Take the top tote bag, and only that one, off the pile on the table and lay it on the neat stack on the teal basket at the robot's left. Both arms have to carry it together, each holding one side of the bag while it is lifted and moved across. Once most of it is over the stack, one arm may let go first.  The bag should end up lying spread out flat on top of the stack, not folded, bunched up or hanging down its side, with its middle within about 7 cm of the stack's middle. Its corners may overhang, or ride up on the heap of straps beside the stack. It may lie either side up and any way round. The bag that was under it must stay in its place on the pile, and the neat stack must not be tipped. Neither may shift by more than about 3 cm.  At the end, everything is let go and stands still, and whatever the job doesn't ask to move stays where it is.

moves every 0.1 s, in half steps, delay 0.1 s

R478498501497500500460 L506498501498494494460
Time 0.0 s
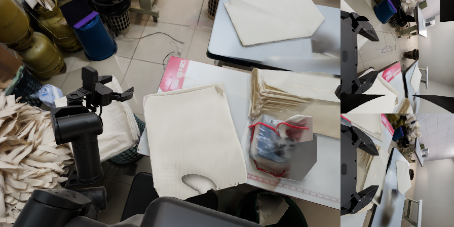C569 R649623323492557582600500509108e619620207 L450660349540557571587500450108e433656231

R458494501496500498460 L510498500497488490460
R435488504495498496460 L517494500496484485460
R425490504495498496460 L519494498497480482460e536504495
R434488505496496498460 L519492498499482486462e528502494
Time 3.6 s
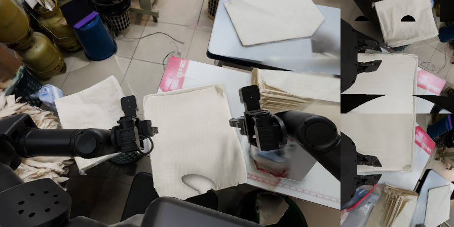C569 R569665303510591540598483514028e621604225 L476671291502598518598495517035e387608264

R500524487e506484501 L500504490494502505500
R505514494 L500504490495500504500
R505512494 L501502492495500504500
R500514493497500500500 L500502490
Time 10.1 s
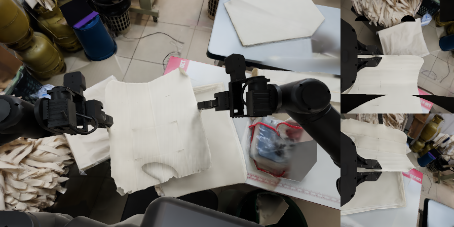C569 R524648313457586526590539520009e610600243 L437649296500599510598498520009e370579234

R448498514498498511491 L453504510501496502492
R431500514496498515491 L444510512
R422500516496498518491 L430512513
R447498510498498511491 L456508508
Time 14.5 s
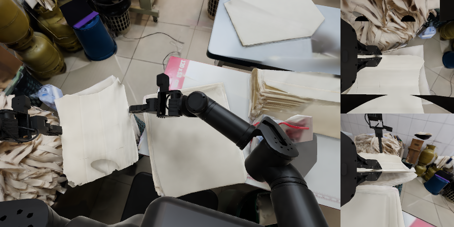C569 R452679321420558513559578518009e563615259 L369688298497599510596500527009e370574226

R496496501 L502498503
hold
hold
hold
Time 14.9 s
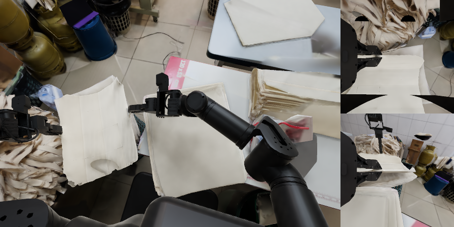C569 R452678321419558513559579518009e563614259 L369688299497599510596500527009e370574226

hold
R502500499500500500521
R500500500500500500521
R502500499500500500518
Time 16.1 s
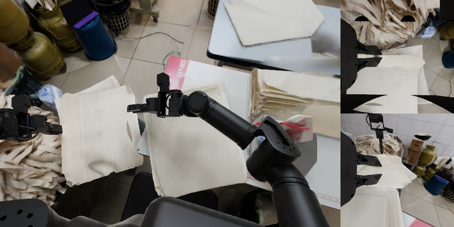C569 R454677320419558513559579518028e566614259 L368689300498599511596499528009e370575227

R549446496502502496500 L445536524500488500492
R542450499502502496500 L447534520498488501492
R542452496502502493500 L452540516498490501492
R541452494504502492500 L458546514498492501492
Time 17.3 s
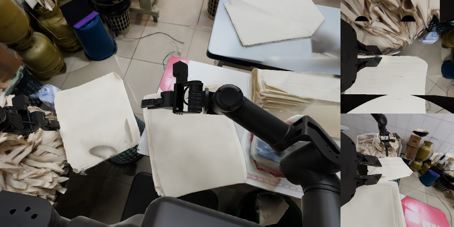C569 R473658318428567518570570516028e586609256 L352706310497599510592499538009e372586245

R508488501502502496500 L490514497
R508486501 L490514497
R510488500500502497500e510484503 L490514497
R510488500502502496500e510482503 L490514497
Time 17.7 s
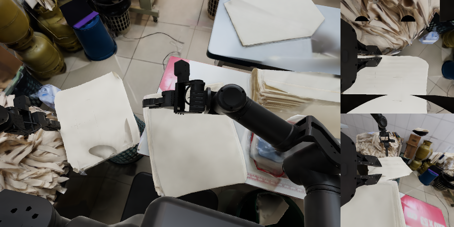C569 R474656318430569520571568516028e587608256 L352709310497599510592499539009e373587246

R506492498 L492510496
L492504496
L492502496
L494502495
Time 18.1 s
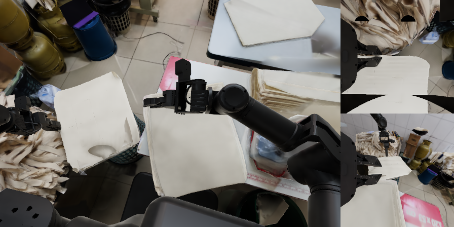C569 R475655317431569521572567516028e588606256 L351710310497599510592499539009e373588247

L494502495
L495502494
L495500496
hold
hold
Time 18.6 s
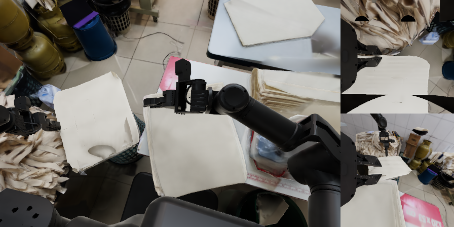C569 R476655317431569521572567516028e588606256 L351710310496599510592499539009e373588247

hold
L499500498500498500524
L499500498500498500524
L500500500500500500520
L501500502500500500508
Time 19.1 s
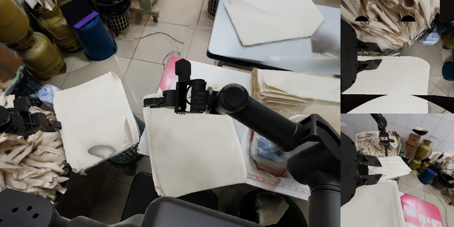C569 R476655317431569521572567516028e588606256 L350710309496599510592500539027e373587247

hold
hold
hold
hold
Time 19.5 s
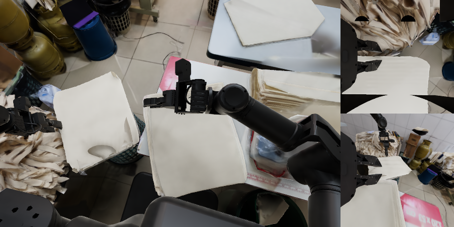C569 R476655317431569521572567516028e588606256 L350710310496599510592500539032e373587247

L503480500
L503460500
L508428504
L515408504
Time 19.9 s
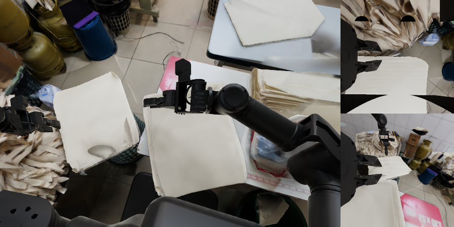C569 R476655317431569521572567516028e588606256 L350705308496600509592501540032e372585244

L526400505
L532404503
L534420502
L530436503
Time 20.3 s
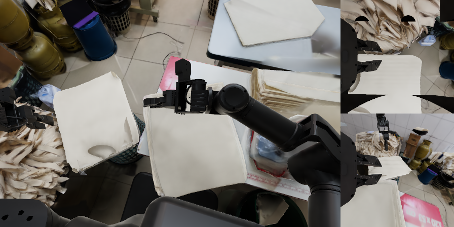C569 R476655317431569521572567516028e588606256 L355686308496600509592501540032e370579235

L518466501
L505488504
hold
hold
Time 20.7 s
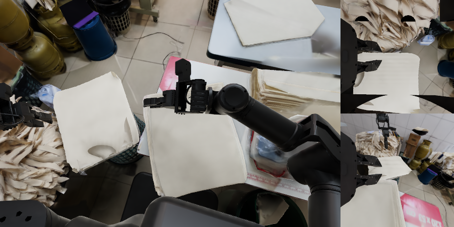C569 R476655317431569521572567516028e588606256 L358680308496599510592500539032e370577231

hold
hold
hold
hold
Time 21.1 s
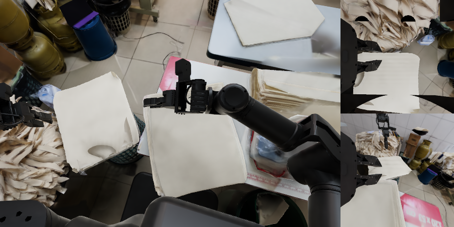C569 R476655317431569521572567516028e588606256 L358680308496599510592500539032e370577231

hold
hold
hold
hold
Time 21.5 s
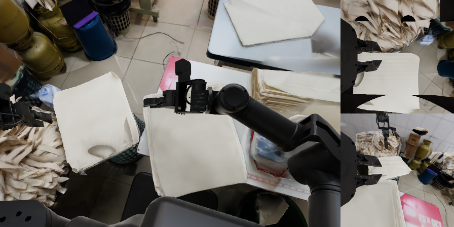C569 R476655317431569521572567516028e588606256 L358680308496599510592500539032e370577231

hold
hold
hold
hold
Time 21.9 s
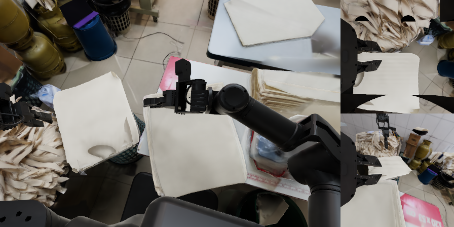C569 R476655317431569521572567516028e588606256 L358680308496599510592500539032e370577231

done
